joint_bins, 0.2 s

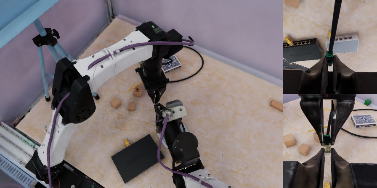R joints 49 115 50 65 0 -1, 352 99 124, 66 75 -1, 75 -66 0, 11. L joints -20 127 124 -88 3 -70, 374 124 130, -5 -4 -100, 76 -65 -1, 12. Camera 65 -2 762, 41 24 -88, 50 -86 0

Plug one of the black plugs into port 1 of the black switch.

128 129 128 128 128 128 0 128 128 129 127 128 127 0
